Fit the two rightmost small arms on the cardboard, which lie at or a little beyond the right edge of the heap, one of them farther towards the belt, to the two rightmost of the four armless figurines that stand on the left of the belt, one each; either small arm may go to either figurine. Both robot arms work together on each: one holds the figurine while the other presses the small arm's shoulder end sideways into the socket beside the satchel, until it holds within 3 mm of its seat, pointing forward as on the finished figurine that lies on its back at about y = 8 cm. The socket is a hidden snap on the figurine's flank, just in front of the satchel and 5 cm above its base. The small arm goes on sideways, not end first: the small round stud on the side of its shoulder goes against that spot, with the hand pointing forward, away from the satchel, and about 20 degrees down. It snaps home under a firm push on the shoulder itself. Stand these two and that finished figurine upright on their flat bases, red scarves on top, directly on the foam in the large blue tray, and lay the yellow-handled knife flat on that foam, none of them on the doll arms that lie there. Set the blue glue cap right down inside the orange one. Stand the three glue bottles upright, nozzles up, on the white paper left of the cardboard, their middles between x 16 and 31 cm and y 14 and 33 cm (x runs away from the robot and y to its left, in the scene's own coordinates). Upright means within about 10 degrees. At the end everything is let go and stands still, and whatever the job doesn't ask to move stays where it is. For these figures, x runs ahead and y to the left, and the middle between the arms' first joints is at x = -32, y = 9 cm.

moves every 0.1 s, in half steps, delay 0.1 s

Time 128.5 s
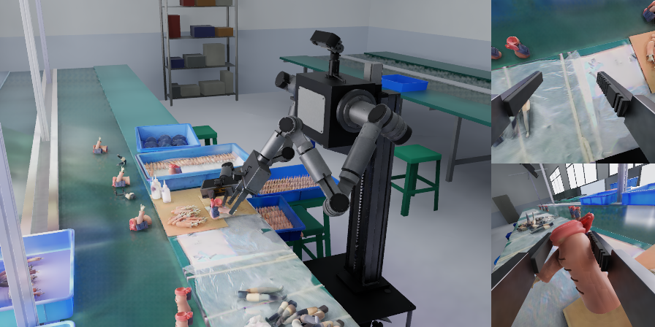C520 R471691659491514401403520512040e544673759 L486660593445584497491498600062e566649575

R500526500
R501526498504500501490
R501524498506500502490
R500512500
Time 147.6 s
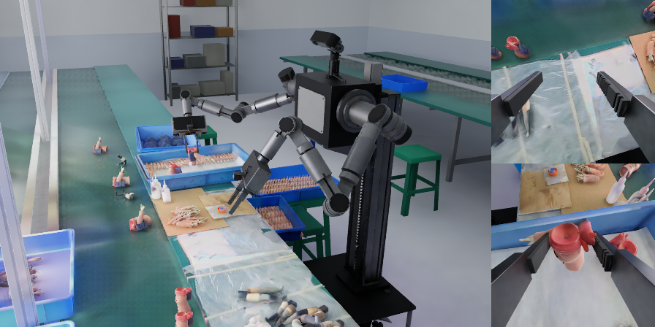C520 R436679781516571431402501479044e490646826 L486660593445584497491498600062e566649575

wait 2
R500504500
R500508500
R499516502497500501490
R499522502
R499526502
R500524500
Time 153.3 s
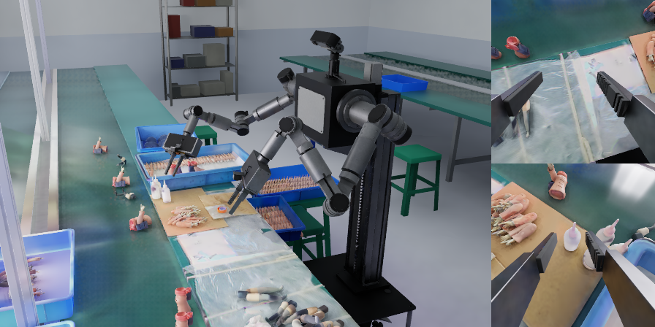C520 R417687729466573441414500550034e495658813 L486660593445584497491498600062e566649575

R490518488498502499500
R490518488
R490518486
R490518486
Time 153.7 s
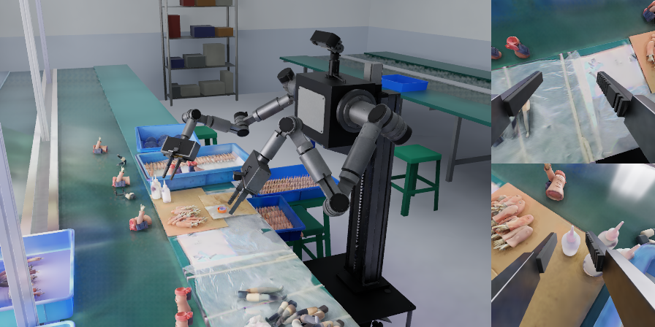C520 R414691726466573441414501551034e494659810 L486660593445584497491498600062e566649575

R490518486
R490516486
R492516487
R492516487
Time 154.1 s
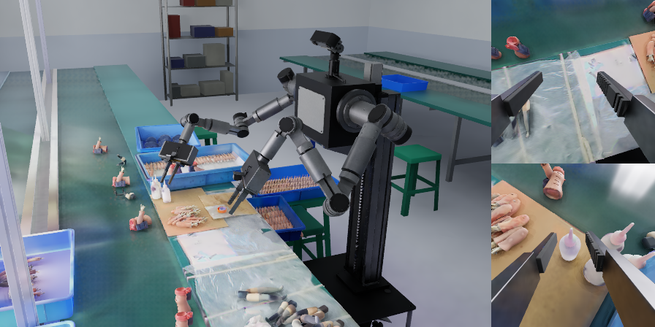C520 R412694724466573441414501551034e494659808 L486660593445584497491498600062e566649575

R495510490
R498504493
R499502497500500500467
R500502500500500500467
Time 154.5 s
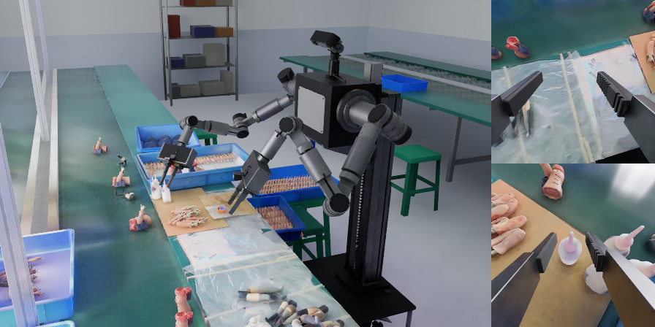C520 R412696722466573441414501551028e494659806 L486660593445584497491498600062e566649575

R500500500500500500477
R500500500500500500486
R500500500500500500486
R500500500500500500486
R500482500
R500464500
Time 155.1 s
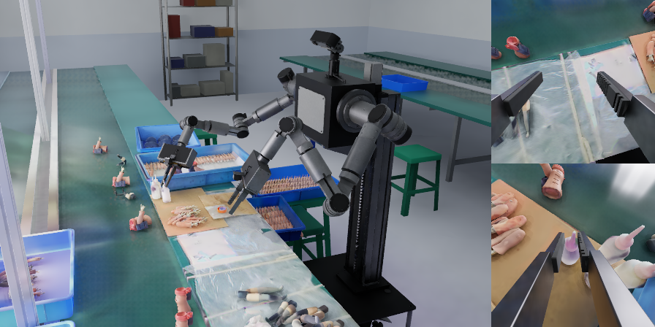C520 R411696722466573441414501551016e493659806 L486660593445584497491498600062e566649575

R513440475500488500490
R526426452502476501490
R533424438501470503490
R542430426499466502490
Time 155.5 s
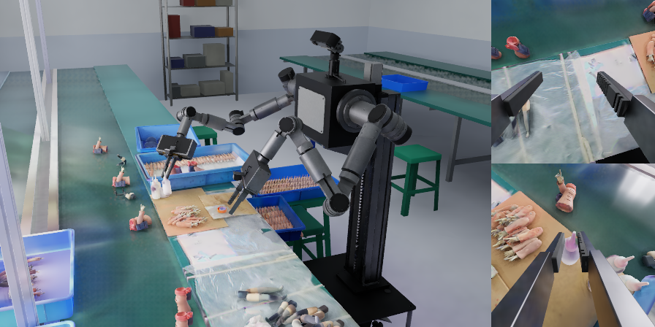C520 R414683716472573438409500542015e489654802 L486660593445584497491498600062e566649575

R532450441499474502490
R521464461499482502490e490484458
R511484483500492500490e497496473
R504494495
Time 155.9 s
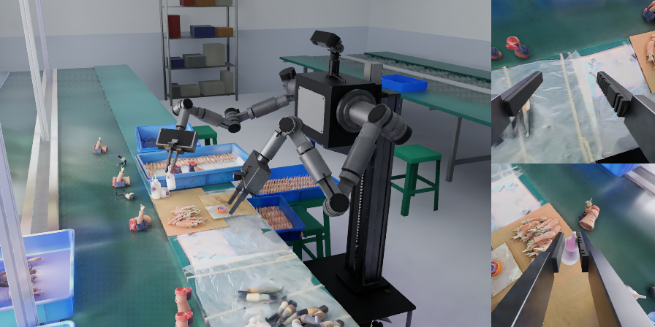C520 R420674705482573434403499525015e484649794 L486660593445584497491498600062e566649575

hold
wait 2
R500504487e502500490
R501512456498502499490e507504464
R510522412496504499490e516508431
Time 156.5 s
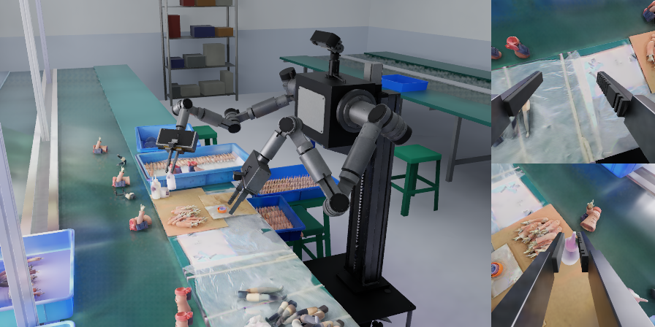C520 R421674702482573434403499525015e485649791 L486660593445584497491498600062e566649575

R523532377498504499490e526510403
R546540349499504497490e540508385
R569544332e554504375
R595544326e567500373
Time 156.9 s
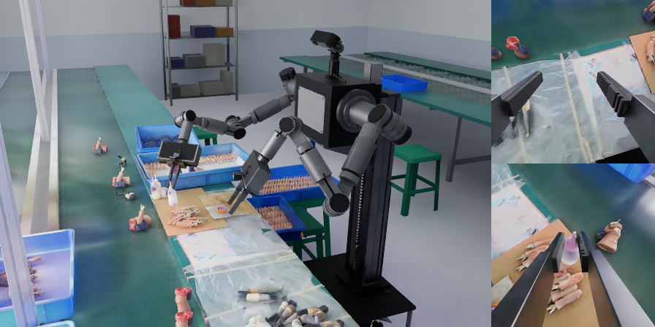C520 R427682676481572434404500528015e491650771 L486660593445584497491498600062e566649575

R616540331502494501490e577492381
R625530349502492501490e579486394
R623520372502492501490e574484414
R602512405501492503490e558486438
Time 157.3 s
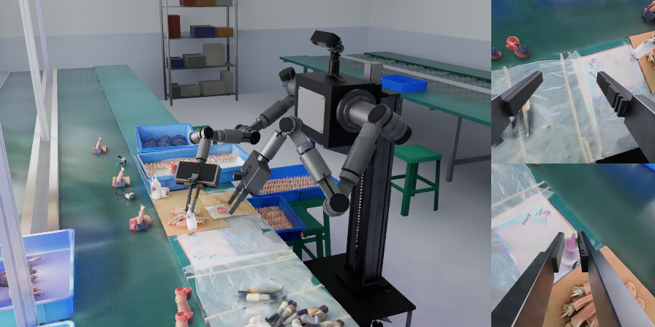C520 R450690643483573434403500525015e506649749 L486660593445584497491498600062e566649575

R565506443501494503490e536490464
R525502477e514496486
R504500495
hold
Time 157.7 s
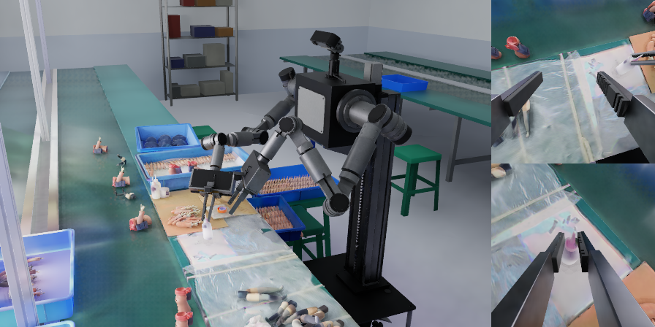C520 R462691632485574434402499522015e513647741 L486660593445584497491498600062e566649575

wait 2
R500504500
R500508500
R499516502
R499524502498500499490
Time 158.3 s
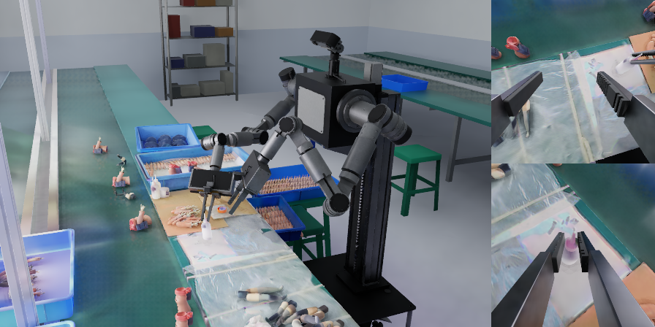C520 R462692632484573434403499522015e513648741 L486660593445584497491498600062e566649575

R502524501
R502522501
R500514500
R500508500
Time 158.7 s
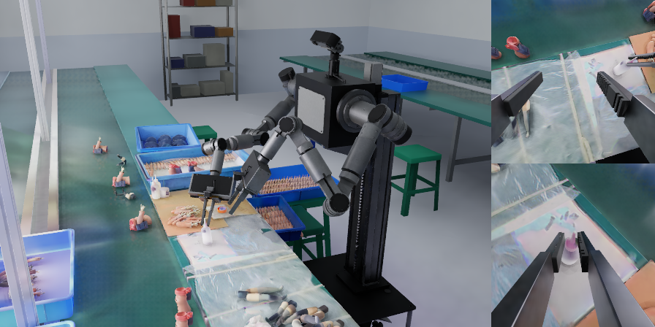C520 R462697633484573434403499522015e514649742 L486660593445584497491498600062e566649575

R500504500500500500516
R500500500500498500516
R500500500500498500511
hold
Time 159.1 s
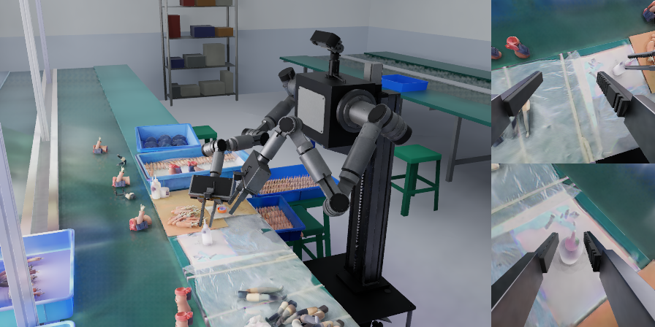C520 R462697632485573433402499522030e514649742 L486660593445584497491498600062e566649575

hold
hold
R502488511
R505476521
R499456544
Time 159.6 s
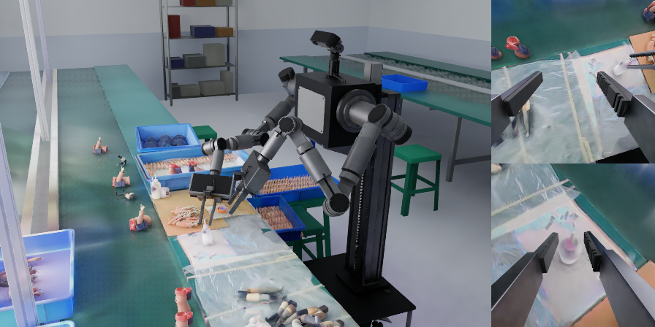C520 R462695634485572433402499521030e514650743 L486660593445584497491498600062e566649575

R491440565
R472434573e488512521
R459438572501498498500e476498519
R455438573
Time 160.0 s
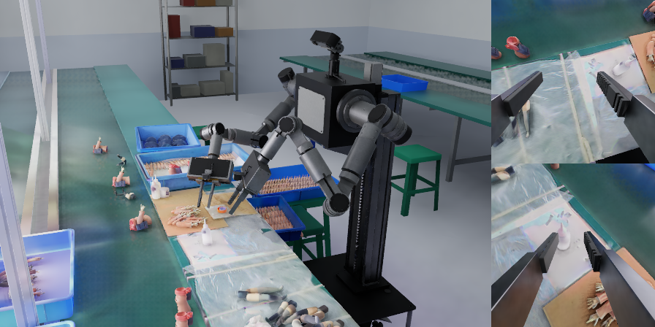C520 R459683647485573433402500521030e513654748 L486660593445584497491498600062e566649575

R453434572
R453434572500498500500
R453436572
R453436572498498499500
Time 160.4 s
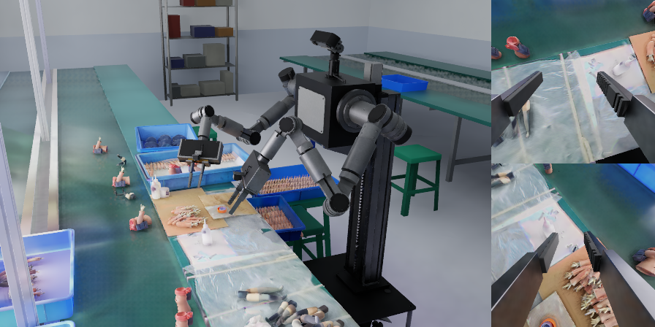C520 R449670662486573433402500520030e504651752 L486660593445584497491498600062e566649575

R453434572
R455434571500498500500
R456436569
R466452552500498500500
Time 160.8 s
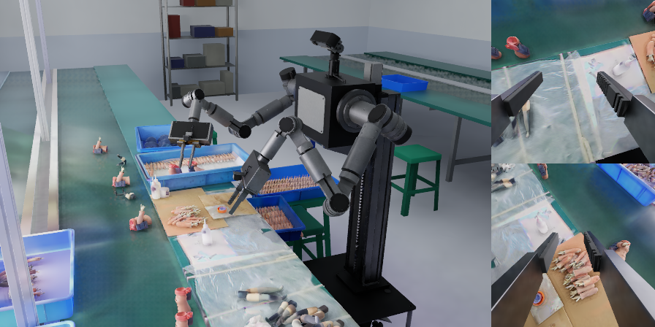C520 R438654679487573433402500519030e494644758 L486660593445584497491498600062e566649575

R477468534
R490486516e494488498
R497496503e503496492
hold
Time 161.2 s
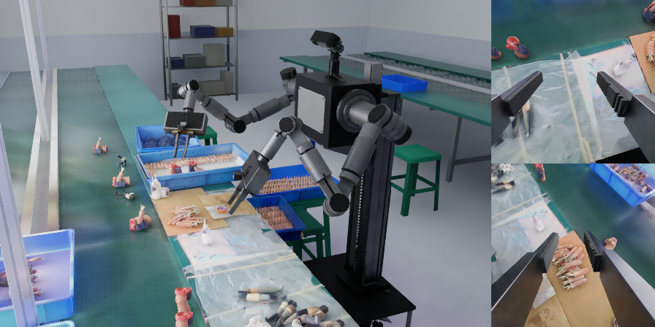C520 R435650684488573432402500519030e490641760 L486660593445584497491498600062e566649575

hold
hold
R490506509e498500506
R462520533500502500500e493500514
R430540564501504498500e485500529
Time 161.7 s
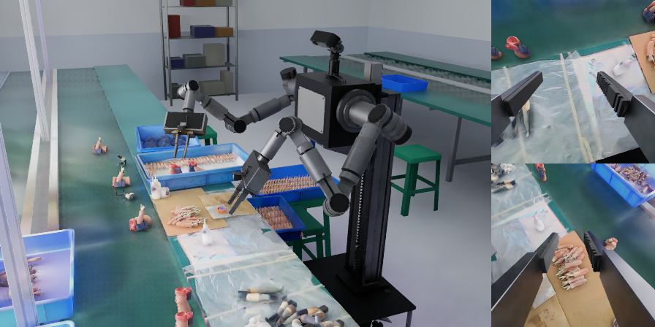C520 R434651685488573432402501518030e490640761 L486660593445584497491498600062e566649575

R408560594503506497500e479498541
R400572617503508499500e475498551
R406582632501506498500e476500560
R419588635e475496563
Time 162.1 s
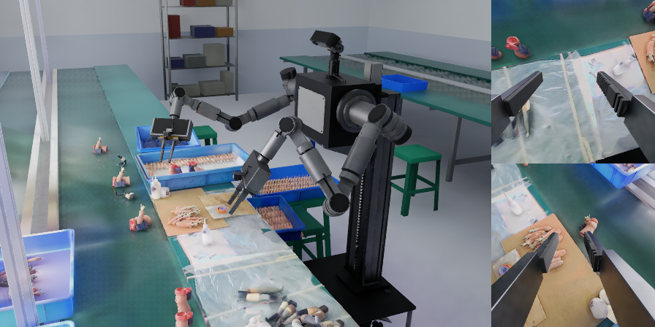C520 R415664705487574434402501521030e486640769 L486660593445584497491498600062e566649575

R440584625500500500500e479494563
R457574612500496500500e483494560
R474562590497494501500e485492554
R484544567e491498542
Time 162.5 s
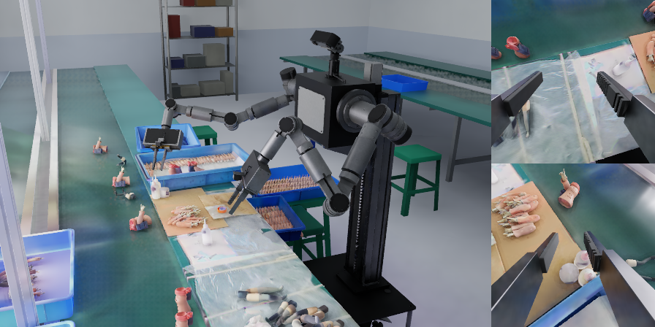C520 R403681730488574433402501519030e482640782 L486660593445584497491498600062e566649575

R493524538499498502500e496498524
R497508514e497498509
hold
hold
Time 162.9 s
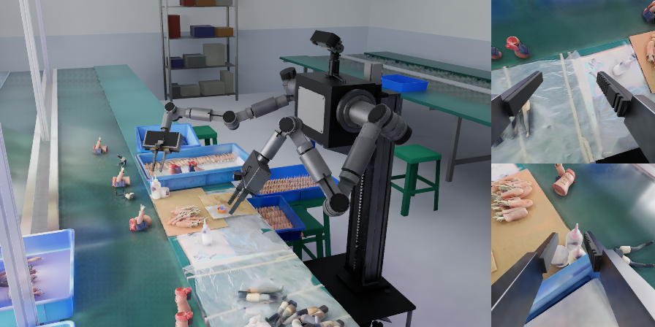C520 R402686738488573433402500518030e481639787 L486660593445584497491498600062e566649575

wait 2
R499504497
R497506497
R496512492
R494516487
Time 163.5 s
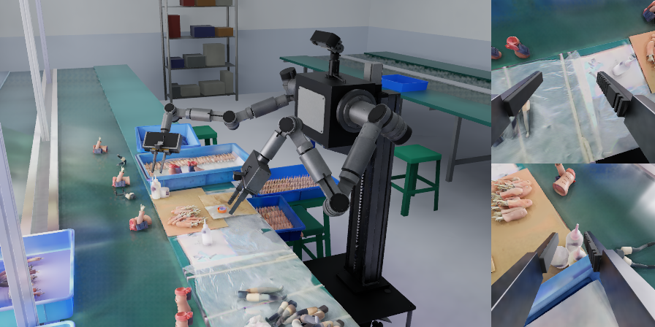C520 R401687737488573433402500517030e480639787 L486660593445584497491498600062e566649575

R494518487
R494516487499500497500
R494516487
R492516487
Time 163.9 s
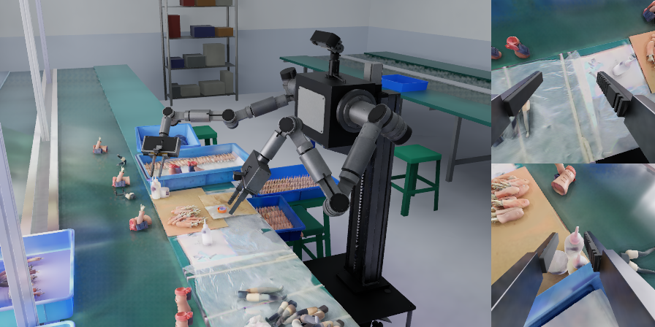C520 R400691733489573432402501517030e480637787 L486660593445584497491498600062e566649575

R495518485
R497516486
R497516486
R497514486
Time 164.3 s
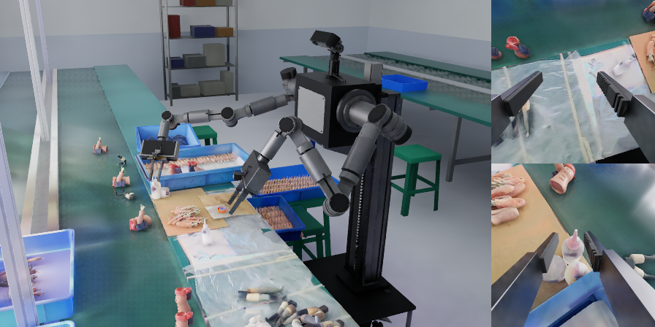C520 R399694730489573432402501517030e478635788 L486660593445584497491498600062e566649575

R499508491
R499504496
R499502497500500500470
R500500500500500500470
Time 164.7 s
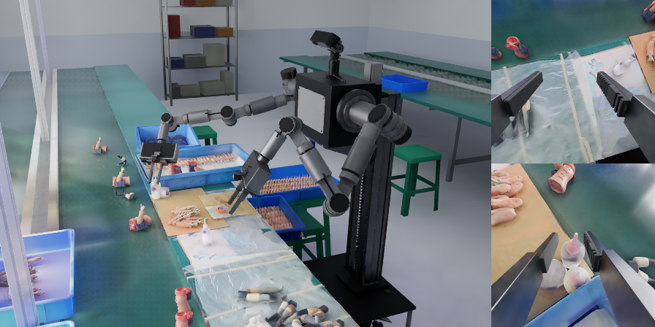C520 R399696729489573432402501517025e478634789 L486660593445584497491498600062e566649575

R500500500500500500480
R500500500500500500487
R500500500500500500487
R500500500500500500487
R497498497
R496496494
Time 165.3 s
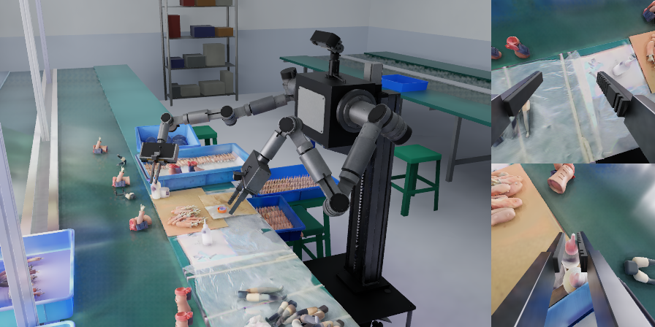C520 R399696729489573432402501517014e478634789 L486660593445584497491498600062e566649575

R492492493
R490490488
R488474487
R490460488
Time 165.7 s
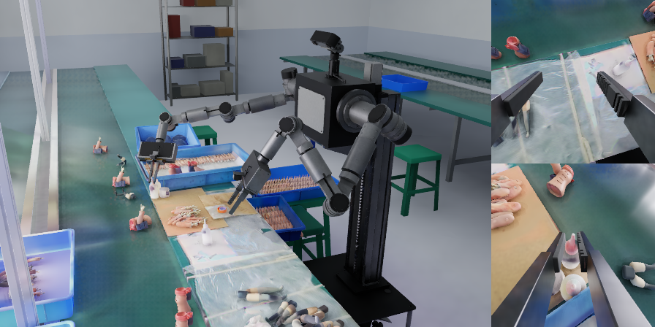C520 R397694727488573433402500518014e477631789 L486660593445584497491498600062e566649575

R506446466500510500490
R527436444501518498490
R544438426500522500490
R544440426499524502490
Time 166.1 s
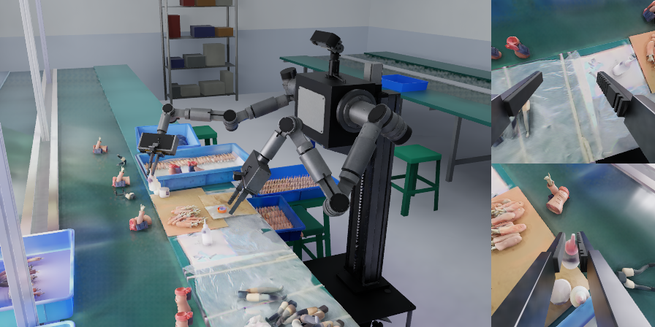C520 R398682720481573435404500528014e482637775 L486660593445584497491498600062e566649575

R536458443500516500490
R522474463500510500490
R511488483
R504496495
